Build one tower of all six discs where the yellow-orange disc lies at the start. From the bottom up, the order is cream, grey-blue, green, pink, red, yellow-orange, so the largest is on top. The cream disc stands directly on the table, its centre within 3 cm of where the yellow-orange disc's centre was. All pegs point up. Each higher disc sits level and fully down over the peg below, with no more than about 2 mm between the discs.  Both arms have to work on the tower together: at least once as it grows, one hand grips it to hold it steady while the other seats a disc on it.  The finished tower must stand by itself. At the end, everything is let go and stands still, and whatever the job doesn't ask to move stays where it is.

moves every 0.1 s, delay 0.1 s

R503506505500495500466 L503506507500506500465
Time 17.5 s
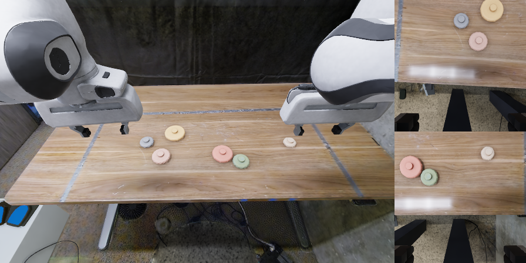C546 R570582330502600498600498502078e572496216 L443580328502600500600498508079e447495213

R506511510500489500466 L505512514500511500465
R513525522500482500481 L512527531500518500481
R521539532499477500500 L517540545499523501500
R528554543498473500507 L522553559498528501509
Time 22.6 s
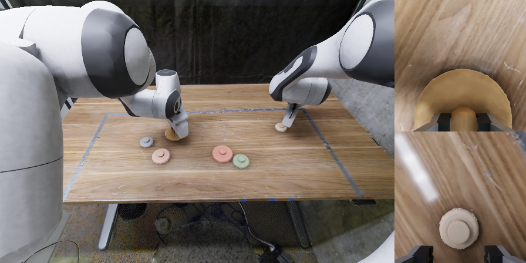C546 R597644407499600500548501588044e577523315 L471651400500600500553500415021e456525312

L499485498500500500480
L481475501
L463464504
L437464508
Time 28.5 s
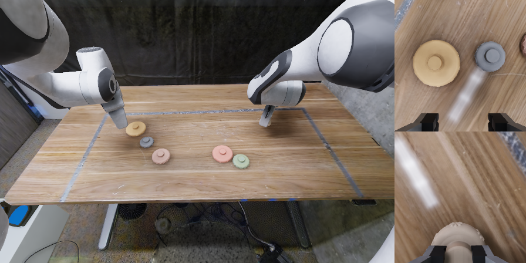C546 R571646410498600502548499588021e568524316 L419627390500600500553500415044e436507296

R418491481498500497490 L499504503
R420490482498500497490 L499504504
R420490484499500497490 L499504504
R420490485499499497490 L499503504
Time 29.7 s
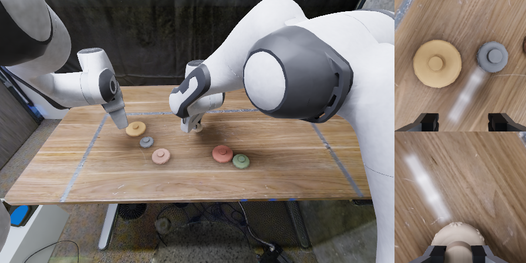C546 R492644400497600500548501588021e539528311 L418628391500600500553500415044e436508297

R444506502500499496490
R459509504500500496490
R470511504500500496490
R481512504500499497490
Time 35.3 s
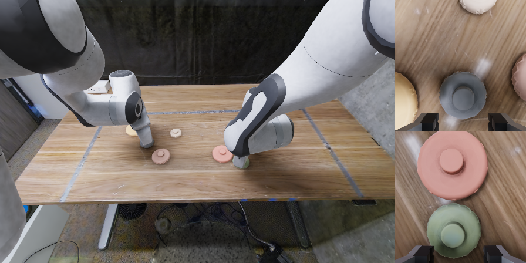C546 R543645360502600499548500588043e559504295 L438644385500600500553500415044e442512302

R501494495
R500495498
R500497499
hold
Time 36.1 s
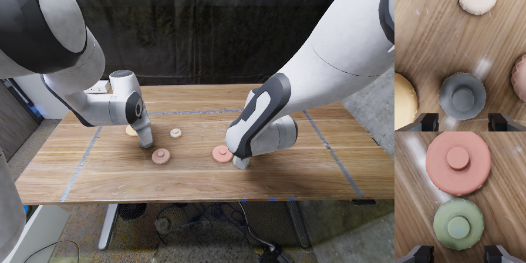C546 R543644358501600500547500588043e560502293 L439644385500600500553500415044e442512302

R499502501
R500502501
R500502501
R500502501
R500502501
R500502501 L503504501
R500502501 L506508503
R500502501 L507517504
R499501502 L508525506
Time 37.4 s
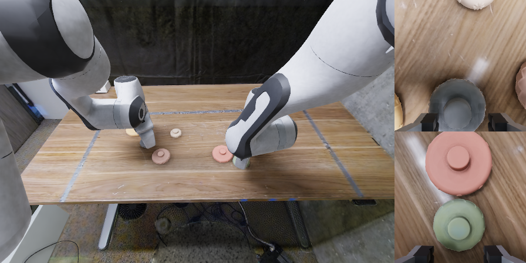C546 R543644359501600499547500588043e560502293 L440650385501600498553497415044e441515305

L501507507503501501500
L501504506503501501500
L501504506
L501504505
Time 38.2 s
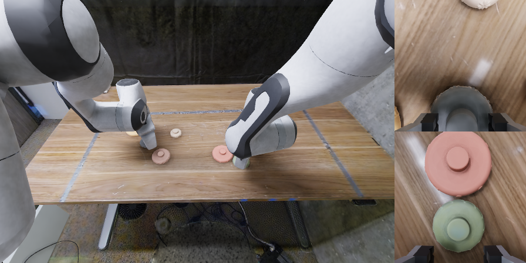C546 R543644359501600499547500588043e560503293 L441652386501600500552500415036e442517307

L499502500500499500472
L499502499500499500480
L499492499500499500480
L500483499500500500480
L516471506
L532460513
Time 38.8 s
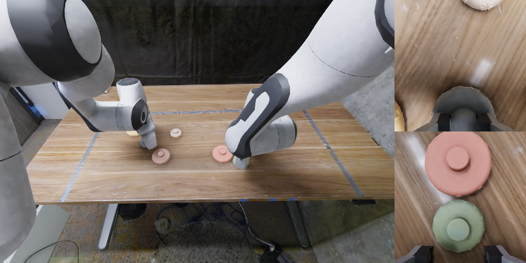C546 R543644359501600499547500588043e560503293 L441651387500600501553501415021e443517307

L547460517
L555465518
L547475513
L534483509
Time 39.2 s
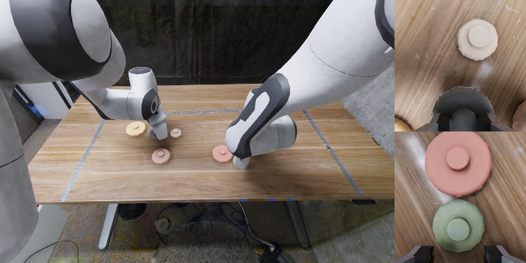C546 R543644359501600499547500588043e560503293 L454643394500600503552502415021e447515305

L516489503497499500490
L504493500497499500490
L498495499497500500490
L498496498
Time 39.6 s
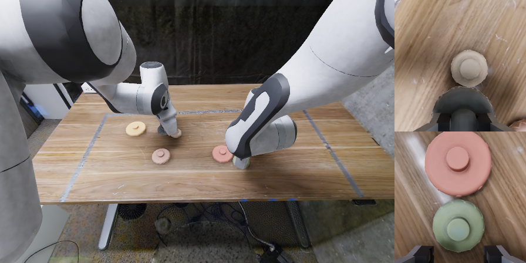C546 R543644359501600499547500588043e560503293 L461641396500600503553502415021e450515305

L498495498
L498495499
L499496499
L500496499
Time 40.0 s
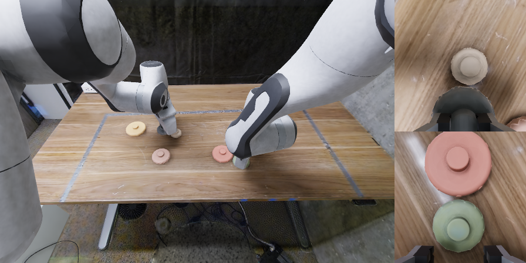C546 R543644359501600499547500588043e560503293 L460641396499600501553501415021e450515305

L501497498
L501498498
L501498498
L500498498
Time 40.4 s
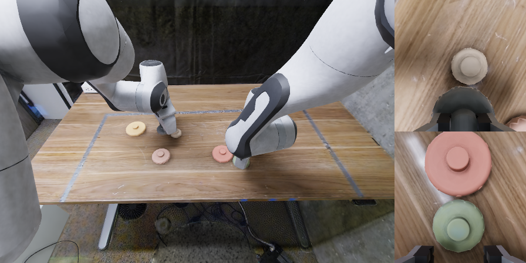C546 R543644359501600499547500588043e560503293 L460640396500600500553500415021e450515305

L500498498
L499498498
L499498498
L499499498
L500499498
L500500498
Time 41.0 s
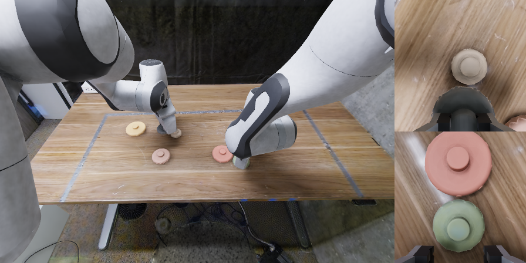C546 R543644359501600499547500588043e560503293 L460640396500600500552500415021e450515305

L500500498
L500500498
hold
hold
hold
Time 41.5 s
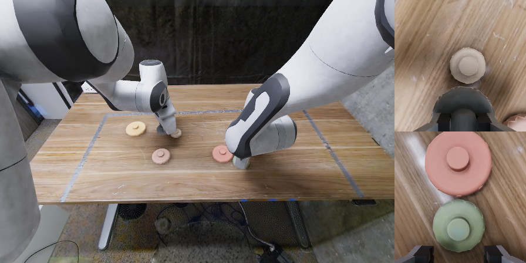C546 R543644359501600499547500588043e560503293 L460640395500600500552500415021e450515305

L505501502
L510501504
L520502509
L529503513
L533506516
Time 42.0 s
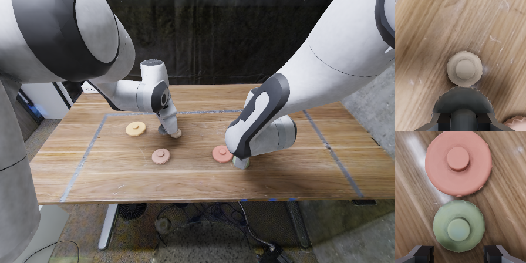C546 R543644359501600499547500588043e560503293 L463639395500600500551500414021e450515305

L534511518
L524517517
L514521515499497501490
L506520512499497501490
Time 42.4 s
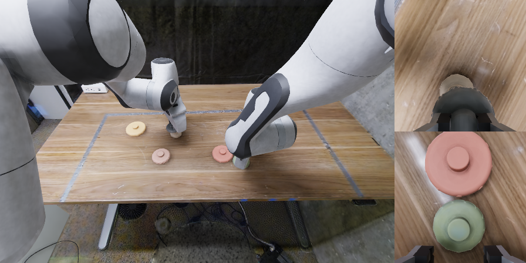C546 R543644359501600499547500588043e560503293 L471639397501600501551500414021e453516306

L502516511500497501490
L502511511
L502508511
L502507511
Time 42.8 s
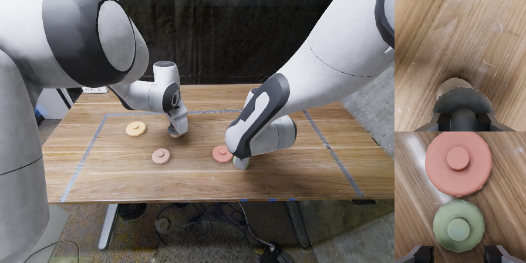C546 R543644359501600499547500588043e560503293 L472642397501600500551499414021e453518308

L502508510
L502508509
L501507506
L501509504
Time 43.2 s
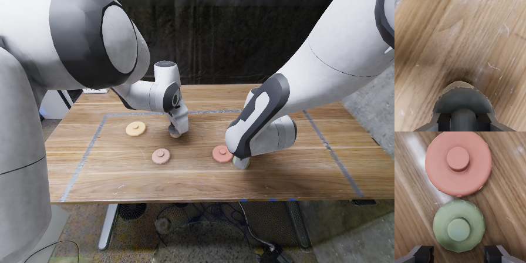C546 R543644359501600499547500588043e560503293 L472643399500600500553500415021e454519309

L501510502
L500510501
L500510500
L500507500
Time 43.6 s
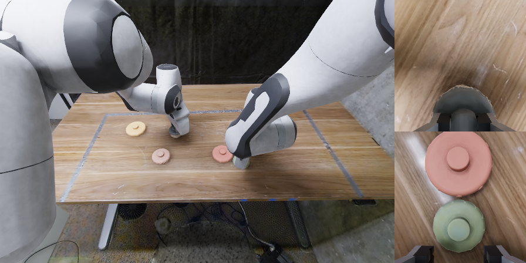C546 R543644359501600499547500588043e560503293 L472646400500600499553500415021e454522310

L500503500
hold
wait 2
R497504502 L500500500501500500524
R494509504 L500500500501500500524
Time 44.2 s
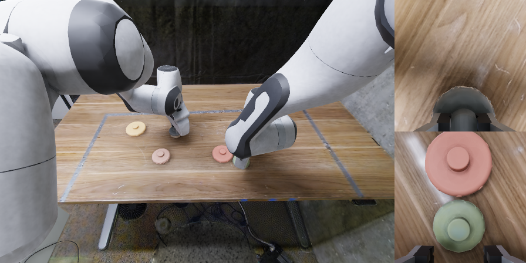C546 R543644359501600499547500588043e559503293 L472648400500600499553500415021e455523311

R491518505 L500500499501500500523
R490526506
R492529506 L499492497
R494529507 L498484496
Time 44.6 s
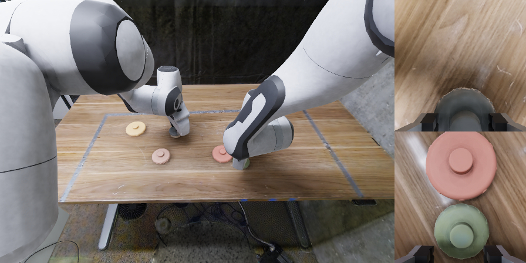C546 R541646359501600498547501588043e558504295 L472648400500600500553500415043e455523311

R496523507 L487476484
R497516506 L475467472
R497510506 L460464454
R497507505 L449462440
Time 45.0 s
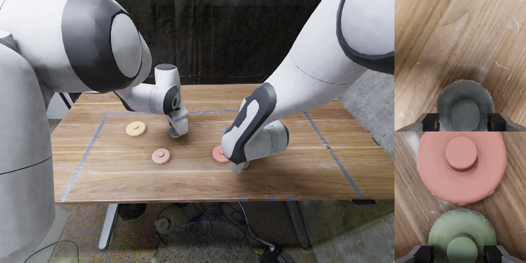C546 R541651359502600497547502588043e557507299 L470645399499600501554501416042e454519309

R498505505 L442464430
R498505504 L440465425
R498505503 L444467425
R498505502 L448469427
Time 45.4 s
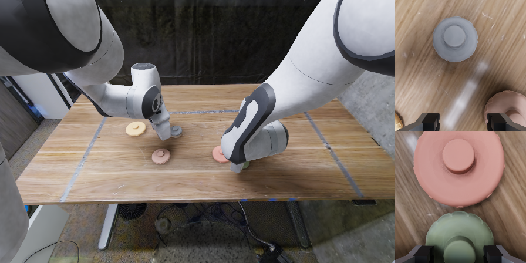C546 R541652360501600499547501588043e557508299 L453637384498600500554501416042e448508298

R499504502501500501460 L457472435
R500502501501500501460 L464474443
R500502500500500500472 L475479455500502498500
R501502500500500500480 L483482465501502498500
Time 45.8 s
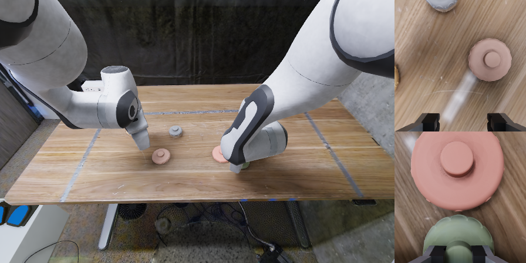C546 R540652360501600500547500588021e556508300 L439632368498600500554501416042e444500286

R501494500500500500480 L491487476
R501486500500500500480 L496490484
R500467500 L499493488
R499448500 L500494491
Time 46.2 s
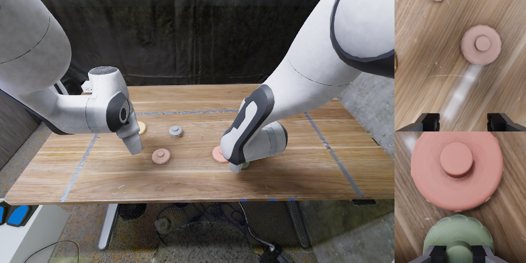C546 R540652361501600500547500588021e557507299 L436629363498600500554501416042e443497281

R487433506 L500494492
R474424511 L500494492
R455439520 L499494493
R442459526 L499495495
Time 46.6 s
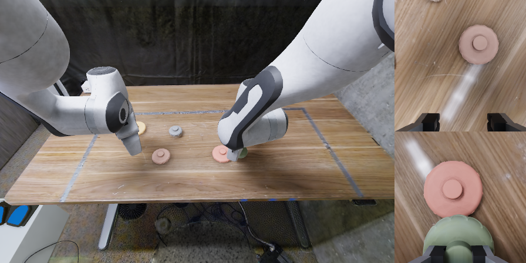C546 R535638365500600501548499588021e558502292 L436629362499600500553501415042e443496280

R434482532 L500497497
R432498536498499498490 L501499499
R432508542497499498490
R433513546497499498490 L501502501
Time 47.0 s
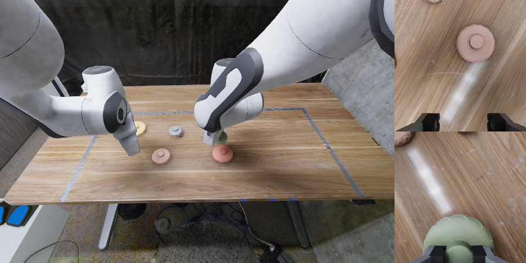C546 R514629373499600502547499588021e553503292 L436627360500600501553501415042e443495278

R435513547498500498490 L501502501
R437512547498500498490
R445510542498500497490
R452509537498500497490
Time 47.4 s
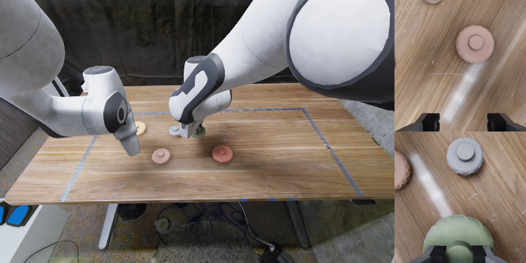C546 R494633384498600501547500588021e544514301 L436627360500600501552501415042e443495277

R467510529
R480510521
R492506514
R499501509
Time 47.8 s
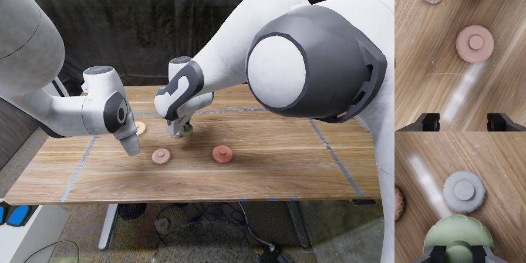C546 R483637391498600500548501588021e538523307 L436627360500600501552501415042e443495277

R501496506
R502493504
R503492503
R503495501 L500500502
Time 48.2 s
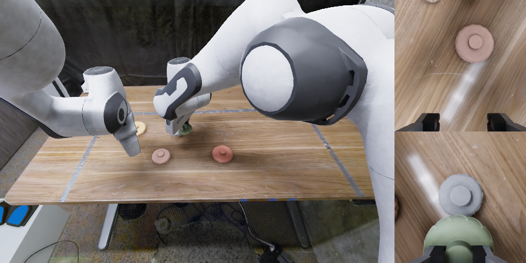C546 R482638393500600499548501588021e538525308 L436628360500600501552501415042e443496278

R503497499 L499499502
R503499498 L499499502
R503499498 L499499502
R502499498
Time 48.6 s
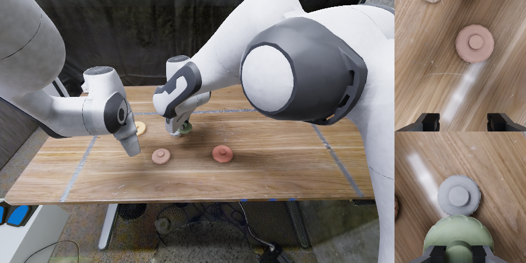C546 R482637393501600499547501588021e538525308 L436628360500600501552501415042e443496278

R502499498
R502499498
R501499498
R501499498
R501499498
R501499498
R501499498
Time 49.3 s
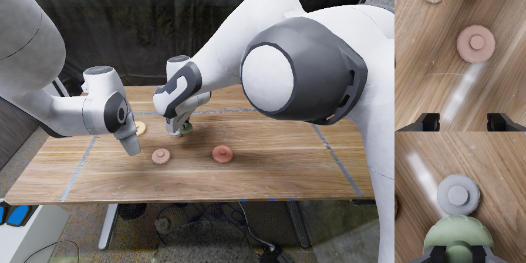C546 R483637393501600499548500588021e538525308 L436628361500600501553501415042e443496278

hold
hold
hold
hold
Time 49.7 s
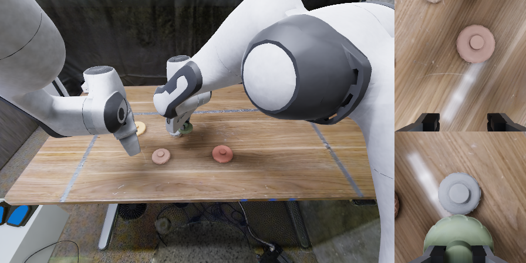C546 R483637393501600499548501588021e538525308 L436628361500600501553501415042e443496278

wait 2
R495501504
R490501506
R480502512
R469503518
R464507521
R462513522
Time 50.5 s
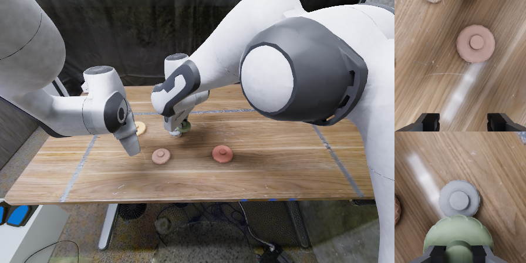C546 R480635394500600500547500588021e537526308 L436628361500600501553501415042e443496278

R471519519
R480522515
R488519512
R491514509
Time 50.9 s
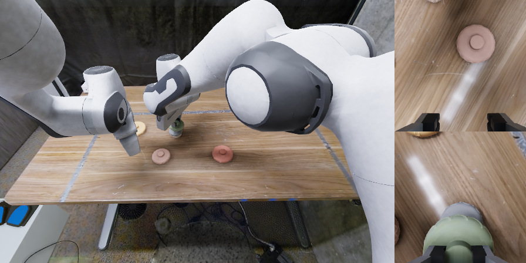C546 R473638397500600500547500588021e534532310 L436628361500600501553501415042e443496278

R492509508
R493506507
R494505506
R494505505
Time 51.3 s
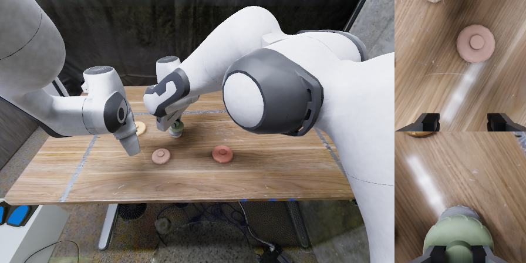C546 R473639398500600500547500588021e533534311 L436628361500600501553501415042e443496278

R494505505
R494504504
R495506503
R497508502
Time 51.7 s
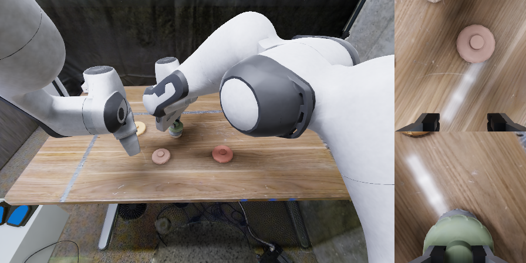C546 R472641399501600499547500588021e532536312 L436628361500600501553501415042e443496278

R499509501
R500510500
R500507500
R500503500
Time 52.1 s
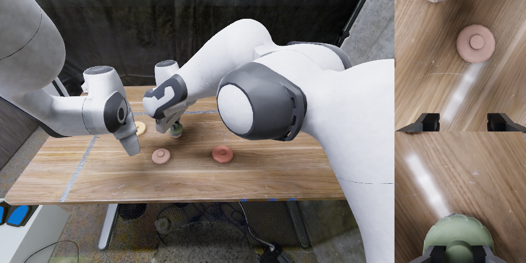C546 R471644399501600499548501588021e532539313 L436628361500600501553501415042e443496278

hold
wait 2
R500500500501499501523
R500500500501499501523
R500500500501500501523
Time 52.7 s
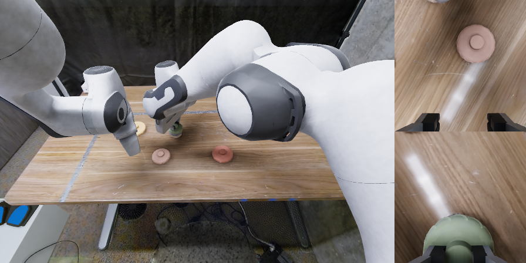C546 R471644400501600499547500588031e531539313 L436628361500600501553501415042e443496278

hold
R503492498
R505484496
R524480484
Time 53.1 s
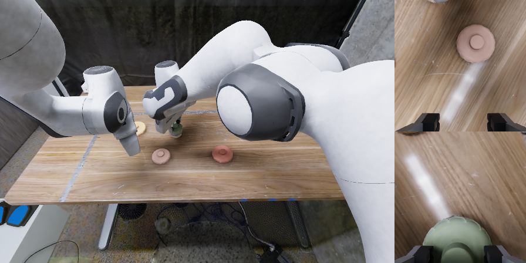C546 R471644400501600500547500588043e532538313 L436628361500600501553501415042e443496278

R544478472
R566481458 L509504502
R582484447 L517508504
R590487439 L536518508
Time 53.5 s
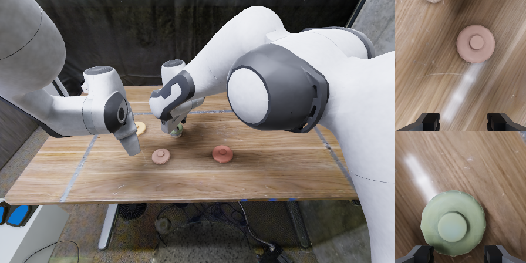C546 R480642397500600501549499587043e536531311 L437628361500600501553501415042e443496278

R592488435 L551527512
R590489433 L557536516
R587489434 L555541518
R576492440 L538541515
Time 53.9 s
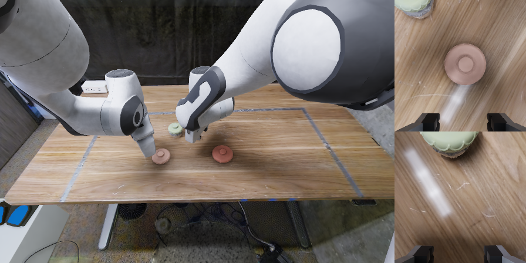C546 R504642384501600500549500587043e546517305 L450632362499600499552500415042e446498283

R567495447 L521538513
R546501460 L508528510
R529506472 L501518509
R515504482 L500510507
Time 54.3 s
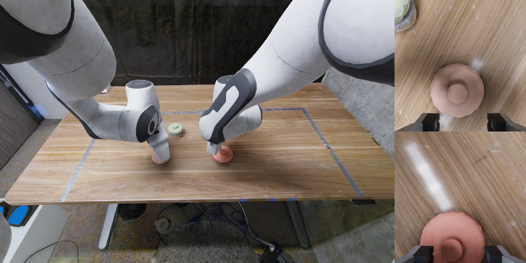C546 R522644372501600499549500587043e553509300 L457641364500600499552499415042e448503291

R509500489 L500505506
R507497493 L500504506
R506496495 L500505505
R506496495 L500505504
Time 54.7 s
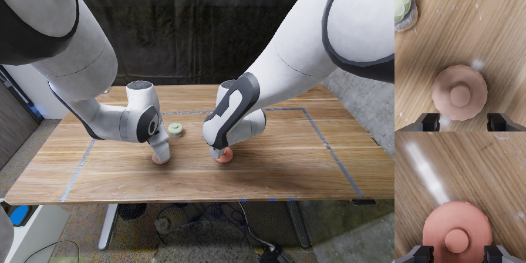C546 R523645370501600499548500588043e554509300 L457642365500600499553500415042e448504292

R506496494 L500505502
R506496495 L500504501
R506496496
R504496497
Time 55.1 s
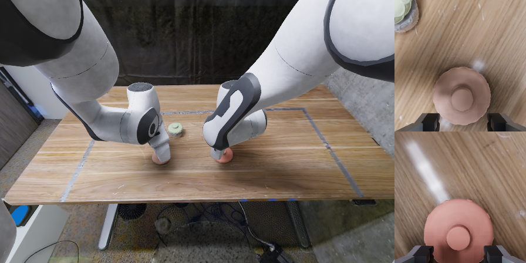C546 R524645369501600499547500588043e554508299 L457643366500600501553501415042e448504293

R502497499
hold
hold
hold
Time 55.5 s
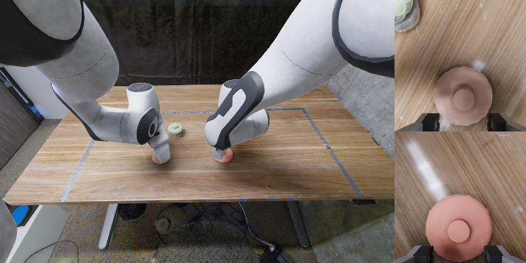C546 R525644368501600500547500588043e555507298 L457644366500600501553501415042e448505294

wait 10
L502504501
L505509502
L507517504
L508526505
L507529506
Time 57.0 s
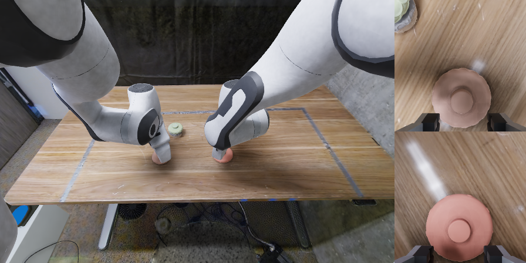C546 R525644368500600499548500588043e555507298 L458645366500600501553501415042e448505294

L506528506
L504521506
L503514506
L502508506
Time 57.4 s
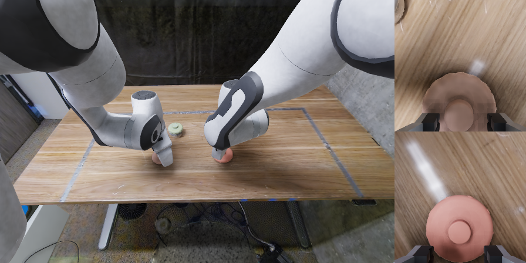C546 R525644368500600499547500588043e554507298 L459651366500600500553500415042e449509299

L502505505
L502505505
L501505503
L500505502
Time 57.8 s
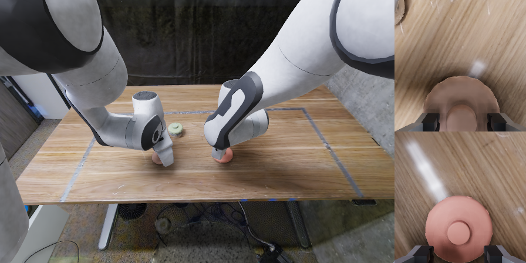C546 R525644368500600500547500588043e554508299 L459651367500600500553500415042e449509300

L500503501
L499502501500500500460
L499501501500500500460
L499502499499500500472
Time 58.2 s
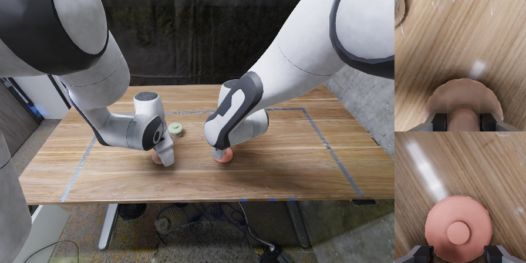C546 R525644368500600500547500588043e554508299 L460652367500600501553501415024e450510300

L499503499499500500480
L499495499499500500480
L499488499499500500480
L500470502
L502452505
L508442520
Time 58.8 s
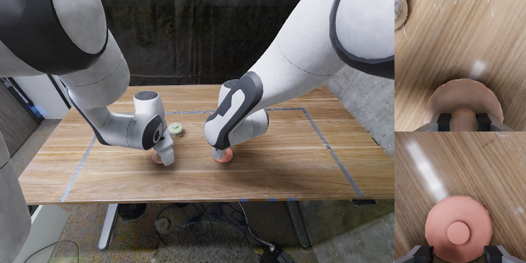C546 R525644368500600500547500588043e554508299 L460650368500600501553501415021e450509299

L514437533
L518448539
L519462539
L516476530
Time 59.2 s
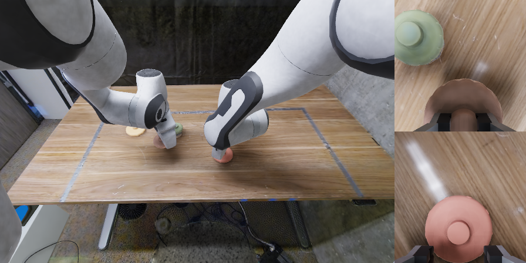C546 R525644368500600500547500588043e554508299 L462637379498600502552503415021e450506295

L514486523497499498490
L510493513497499498490
L508495506497499498490
L506495501498499498490
